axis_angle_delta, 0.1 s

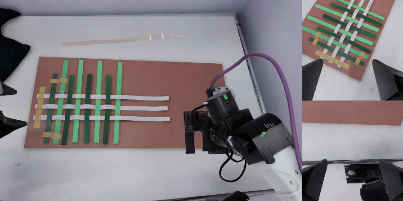R 177 -227 185, 34 1 -94, 1 -100 0, 93. L 276 258 198, 35 -81 -47, -92 -40 1, 93. Camera 18 -1 847, 39 -12 -91, -4 -99 11

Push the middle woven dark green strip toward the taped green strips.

done
